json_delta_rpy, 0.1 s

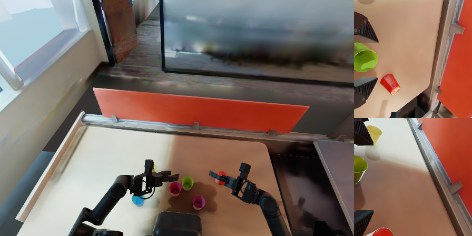R 462 -202 202, 58 56 -58, 14 -78 -61, 106. L 435 36 194, 52 -66 -55, -43 -75 50, 63. Camera -43 2 1241, 66 4 -75, 9 -100 3

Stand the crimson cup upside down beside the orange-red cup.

{"left": {"position": {"x": -6.1, "y": 3.0, "z": -5.9}, "rotation": {"roll": 1.5, "pitch": -1.7, "yaw": -2.1}, "grip": 0.96}}
